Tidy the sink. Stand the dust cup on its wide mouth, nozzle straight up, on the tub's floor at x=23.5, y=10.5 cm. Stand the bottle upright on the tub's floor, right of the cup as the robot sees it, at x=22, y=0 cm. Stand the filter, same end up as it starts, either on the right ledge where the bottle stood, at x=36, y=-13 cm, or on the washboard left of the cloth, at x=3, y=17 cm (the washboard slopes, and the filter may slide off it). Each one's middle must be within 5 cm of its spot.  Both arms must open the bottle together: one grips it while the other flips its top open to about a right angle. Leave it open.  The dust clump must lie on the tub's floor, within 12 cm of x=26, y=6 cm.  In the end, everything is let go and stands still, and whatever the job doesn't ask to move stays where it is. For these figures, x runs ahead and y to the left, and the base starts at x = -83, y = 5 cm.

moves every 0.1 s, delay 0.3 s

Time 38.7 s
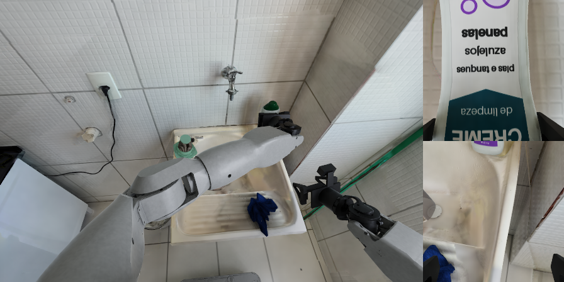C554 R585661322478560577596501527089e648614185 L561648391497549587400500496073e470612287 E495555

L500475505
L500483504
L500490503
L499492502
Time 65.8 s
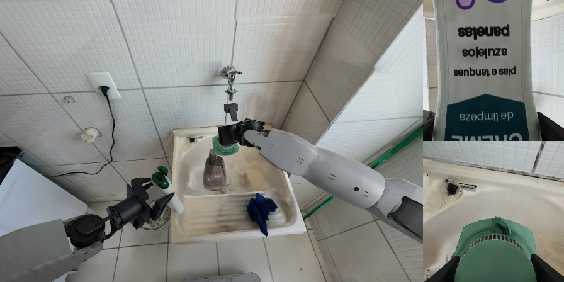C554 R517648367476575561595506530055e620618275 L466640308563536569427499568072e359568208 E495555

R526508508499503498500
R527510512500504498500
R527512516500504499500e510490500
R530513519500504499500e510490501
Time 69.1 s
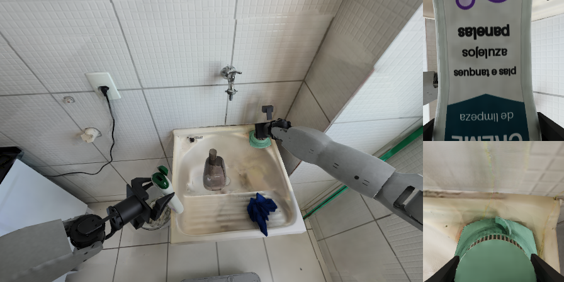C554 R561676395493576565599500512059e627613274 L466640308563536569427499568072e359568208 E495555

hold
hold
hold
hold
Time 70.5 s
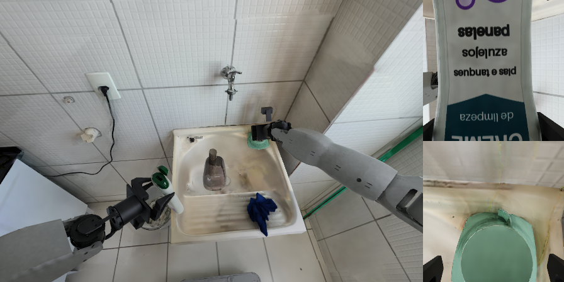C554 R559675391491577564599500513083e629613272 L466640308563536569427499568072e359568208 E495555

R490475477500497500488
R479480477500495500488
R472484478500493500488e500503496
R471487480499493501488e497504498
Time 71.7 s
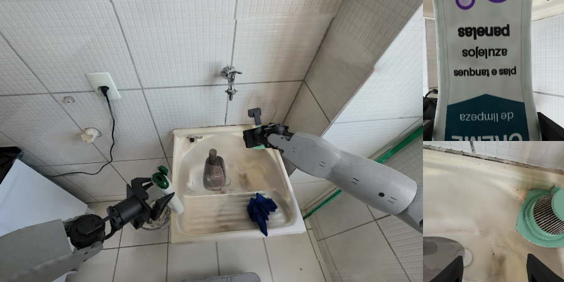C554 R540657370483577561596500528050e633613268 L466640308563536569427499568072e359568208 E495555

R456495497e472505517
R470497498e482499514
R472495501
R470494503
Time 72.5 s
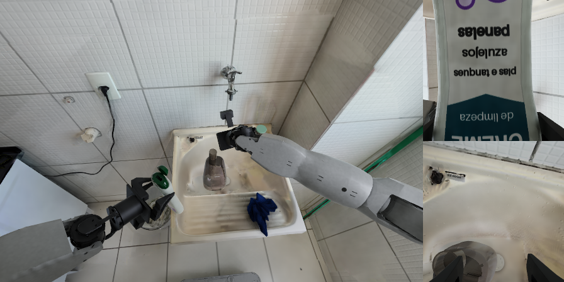C554 R513657367482578560595499530050e615620277 L466640308563536568427499568072e359568208 E495555

R470511511
R465513510
R466515511
R470518515
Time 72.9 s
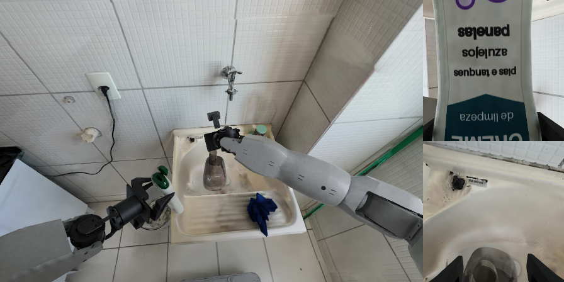C554 R503659367481578560595500531050e606622279 L466640308563536569427499568072e359568208 E495555

R481510511
R483511512
R480515516
R482521520
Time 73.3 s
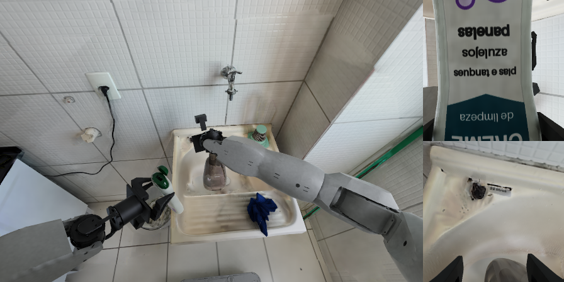C554 R490668371481578559595500531050e593624283 L466640308563536569427499568072e359568208 E495555

R483511510
R487507509e481502500
R490507512e482502499
R495512514
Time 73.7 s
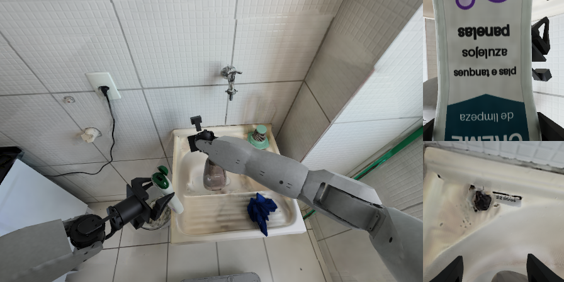C554 R485676377481578560595500530050e585624284 L466640308563536569427499568072e359568208 E495555

R494512508
R495508507
R494504505
R495501507
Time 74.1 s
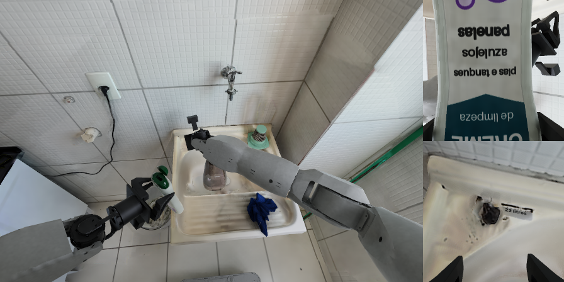C554 R482679381481578560595500531050e579625285 L466640308563536569427499568072e359568208 E495555

R496501507
R497501507
R497502506e492501498
R497500505e492501498
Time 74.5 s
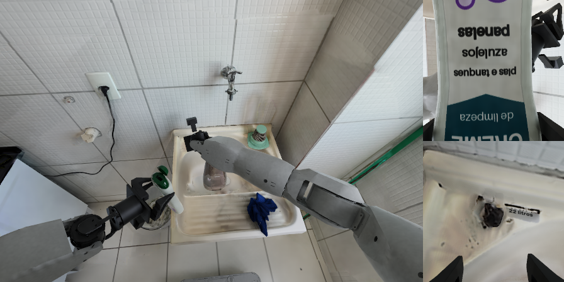C554 R480683383481578560595500531050e576625285 L466640308563536569427499568072e359568208 E495555

R496498502
R497499499
hold
hold
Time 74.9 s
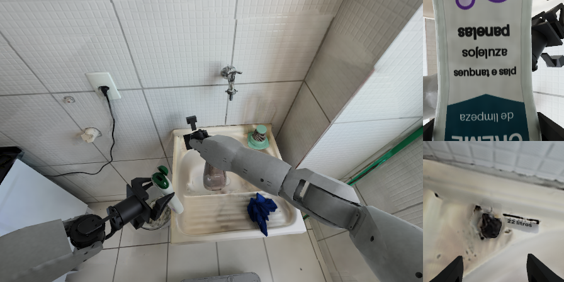C554 R480684385481577561595500530050e574625285 L466640308563536569427499568072e359568208 E495555

hold
R499501501
R498502503
R497506507499499499500
R496508510
R495510513499499499500
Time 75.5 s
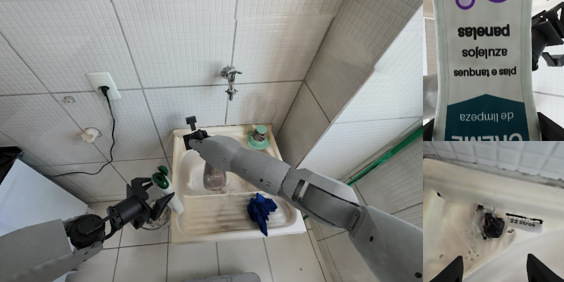C554 R479684385480577561595500531050e573625285 L466640308563536569427499568072e359568208 E495555

R494509515499499500500
R495509515
R495508513
R496505510
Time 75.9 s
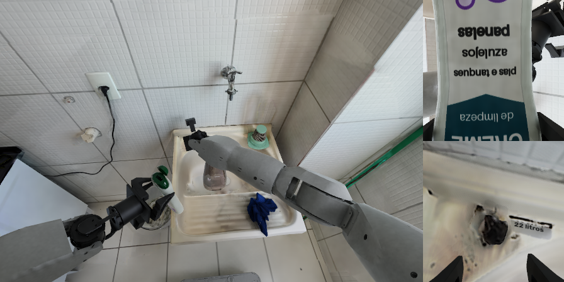C554 R478690388480579558595501532050e569624286 L466640308563536569427499568072e359568208 E495555

R496502507
R497500506
R499500504
R500500503
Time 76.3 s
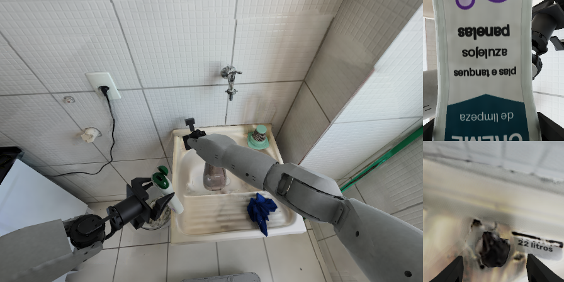C554 R477695391480580557595501532050e563622288 L466640308563536569427499568072e359568208 E495555

R501500503
R501500502
R502499502
R502499501500500499495
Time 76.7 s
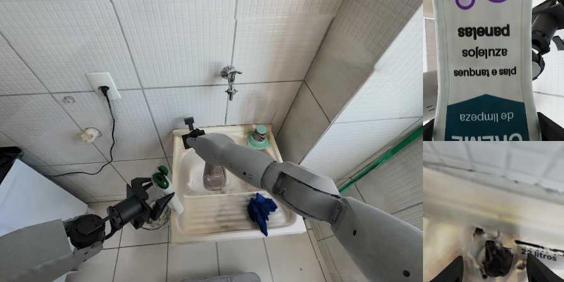C554 R476695393480579557595501532050e561621288 L466640308563536569427499568072e359568208 E495555

R501499501501500499495
R501499501501500499490
R502499501500500499490
R502499501500500500490
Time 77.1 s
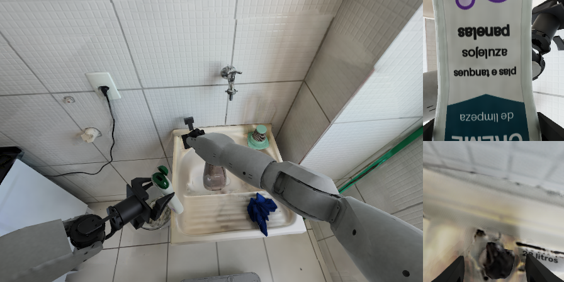C554 R476695393479579557594501533047e561621289 L466640308563536569427499568072e359568208 E495555

R501499501500500500490
R502499501500500500490
R502498501500500500490
R502499500500500500490
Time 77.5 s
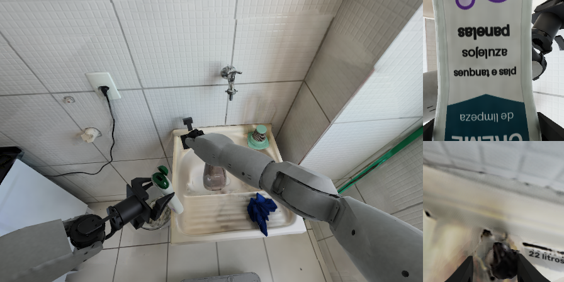C554 R474695393479579558594501533032e560621289 L466640308563536569427499568072e359568208 E495555

R501499500500500500490
R500499500500500500490
R499498500500500500491
R499499500500500500492
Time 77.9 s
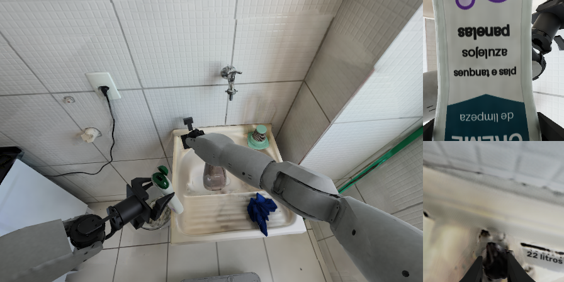C554 R475695393479579558594501533018e561621289 L466640308563536568427499568072e359568208 E495555

R499499500500500500493
R500499500500500500494
R500499500500500500495
R500499500500500500495
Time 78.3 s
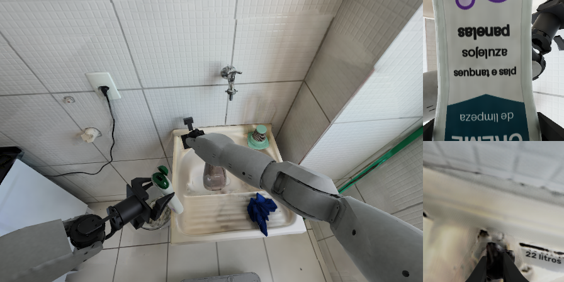C554 R475695393479579558594501533012e561621289 L466640308563536568427499568072e359568208 E495555

R500495500500500500505
R500492500
R500484500
R498477500
R496472500
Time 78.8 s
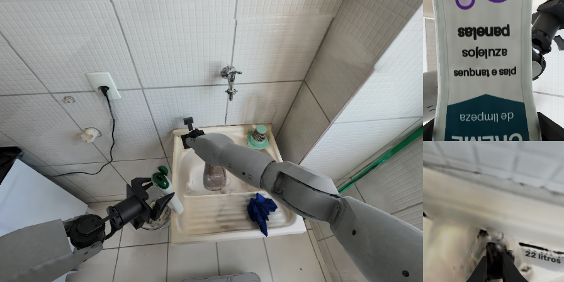C554 R476695393480579558594500533012e561621289 L466640308563536568427499568072e359568208 E495555

R496471500e506500499
R497477501e504500499
R497485500
R497496496
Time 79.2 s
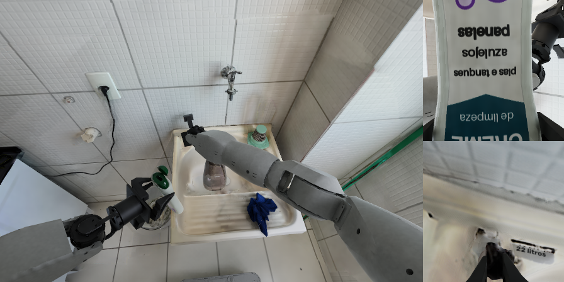C554 R476688393481579558594499533012e564621289 L466640308563536568427499568072e359568208 E495555

R497499497
R498499497
R497499497
R497499497
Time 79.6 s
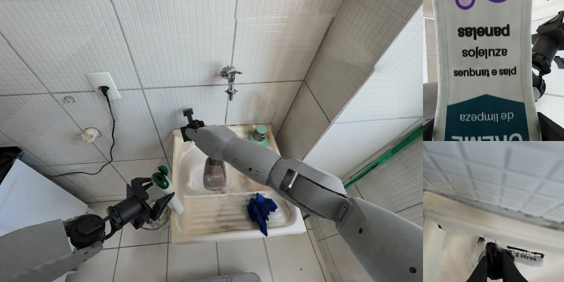C554 R476682394480579558595500533012e565621289 L466640308563536568427499568072e359568208 E495555

R496499497
R497499498
R498499499
R498498499
hold
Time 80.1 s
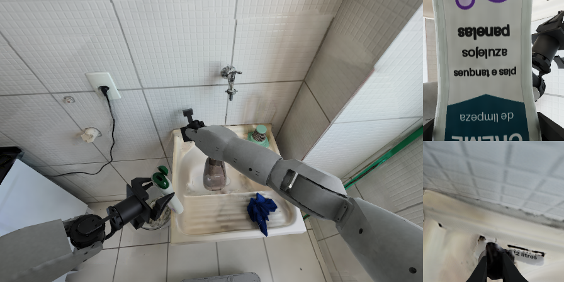C554 R476682394480579558595500533012e565621289 L466640308563536568427499568072e359568208 E495555

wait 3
R503495496
R506491491
R513481481
R520474475
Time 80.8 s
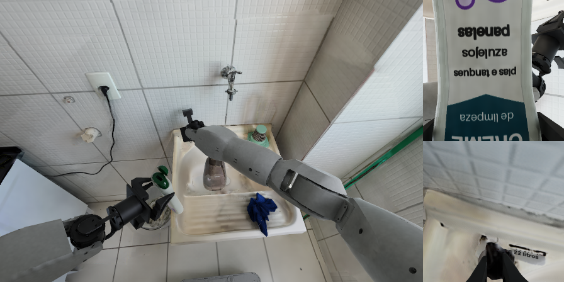C554 R476682394480579558594500533012e565621289 L466640308563536568427499568072e359568208 E495555

R525467469
R527466466
R528472470
R529480477
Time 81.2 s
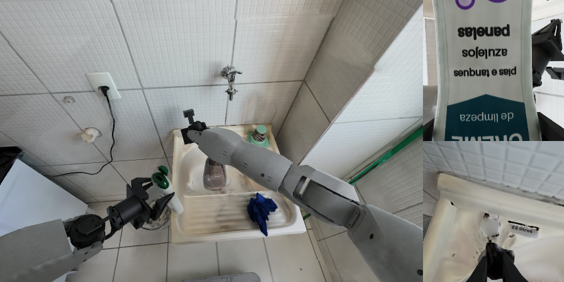C554 R479674385480579558594500533012e575624286 L466640308563536568427499568072e359568208 E495555

R528486484
R533491491e535493495
R537495494e538490497
R542495498
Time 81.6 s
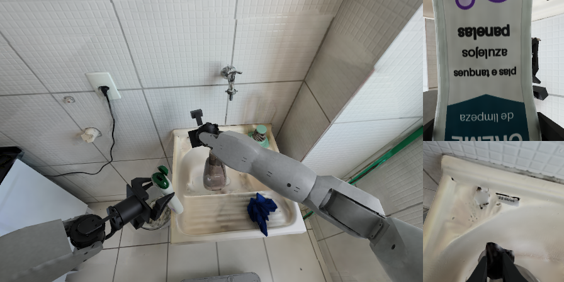C554 R489663373479579558594501534012e589627280 L466640308563536568427499568072e359568208 E495555

R544495501
R541495501
R541499498
R529500499e528486498
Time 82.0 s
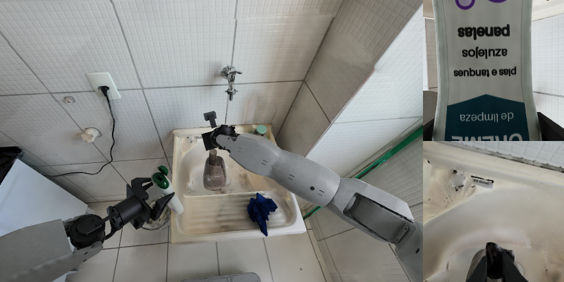C554 R502662370480579557594500534012e602625278 L466640308563536568427499568072e359568208 E495555

R529502499500500499500e528483499
R532502501500499499500
R535501501
R534512501499498499500
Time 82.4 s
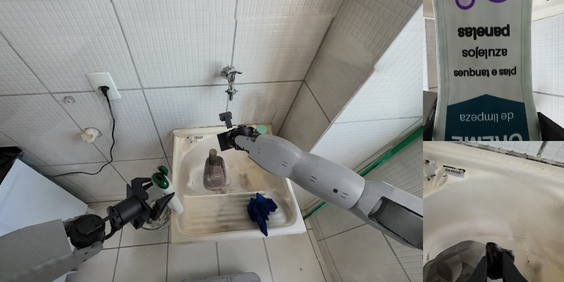C554 R516664369480580557594500533012e614622275 L466640308563536568427499568072e359568208 E495555

R531522500498495498500
R527525499498495498500e520484498
R525530499497495497500e516485500
R522527503498495498500
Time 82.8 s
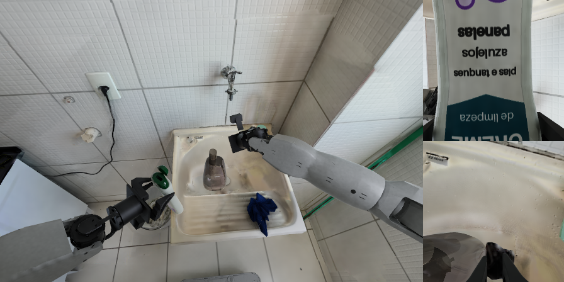C554 R525665369478580555593501536012e623618273 L466640308563536568427499568072e359568208 E495555

R523524508499496498500
R514514505
R510520502499498498500
R507527503499497499500e498497504
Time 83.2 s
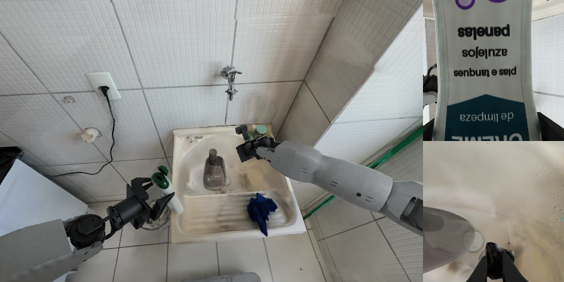C554 R534680366474584548589501545012e629614272 L466640308563536568427499568072e359568208 E495555

R509535502499497499500e496499504
R507534504
R502532506
R498534504
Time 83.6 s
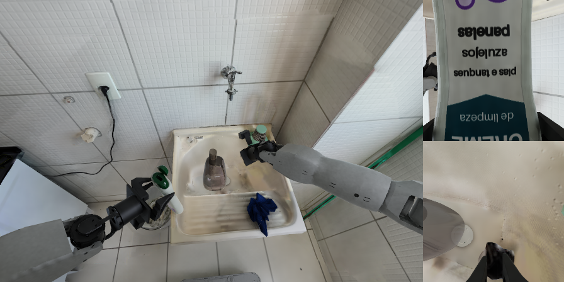C554 R538691365474586545587501549012e629613272 L466640308563536568427499568072e359568208 E495555

R497523500
R497526498
R497528503
R502535507
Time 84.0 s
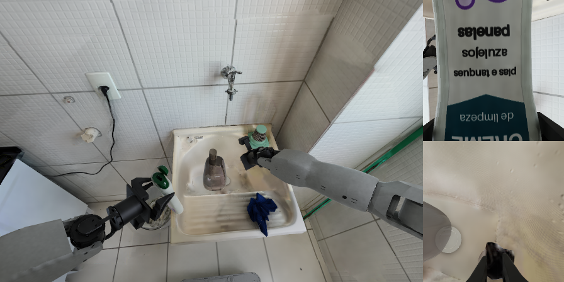C554 R540703368474585546587500549012e625616273 L466640308563536568427499568072e359568208 E495555

R497535509
R493536510e469516503
R492532513e466516503
R492528512
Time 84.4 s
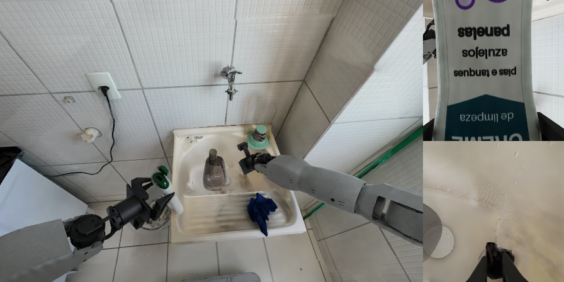C554 R540713369474585546587500549012e621619273 L466640308563536568427499568072e359568208 E495555

R493522511
R495515512
R496511511
R498504509
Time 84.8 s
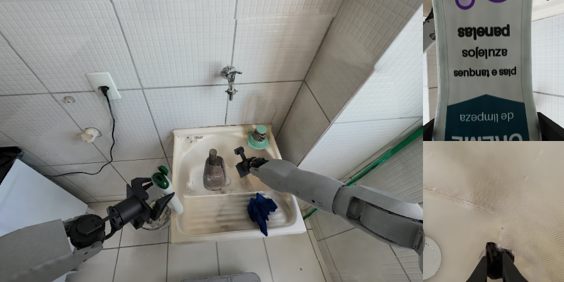C554 R538729372474585545587500549012e609625274 L466640308563536568427499568072e359568208 E495555

R498502508
R498503506
R501505506
R498505504
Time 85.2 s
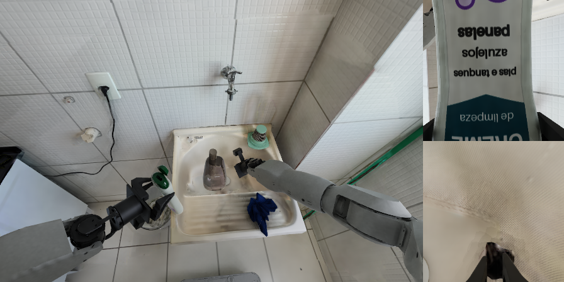C554 R537734374474586545587501549012e602627276 L466640308563536568427499568072e359568208 E495555

R497501504
R498501504
R499502504
R500502504
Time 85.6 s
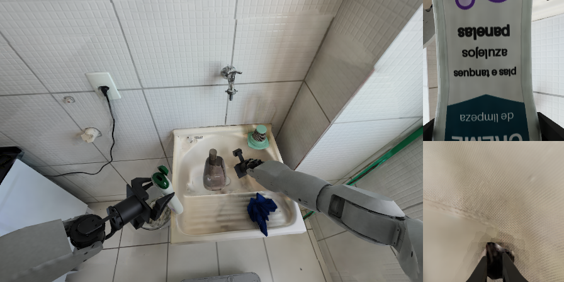C554 R537737375474586545587500549012e599628276 L466640308563536568427499568072e359568208 E495555

R499500503
R499498503
R500497503
R500497503500500500518
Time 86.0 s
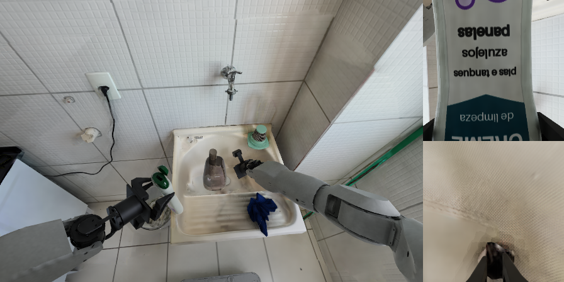C554 R537739375474585545587500549012e597628276 L466640308563536568427499568072e359568208 E495555

R500497503501500500518
R500497503501500500512
R500497502
R500498501
